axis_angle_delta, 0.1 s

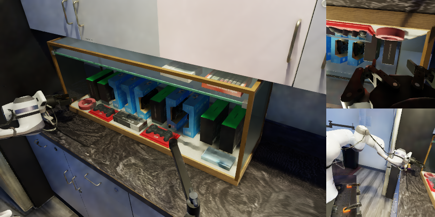R 854 71 137, 77 -61 -20, 59 80 -12, 86. Camera -252 -552 793, 83 8 -56, 6 -100 -6

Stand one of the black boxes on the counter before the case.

position: 2.3 -1.4 0.5; rotation: 0.42 0.10 0.90 5.6; gripper: 8.6
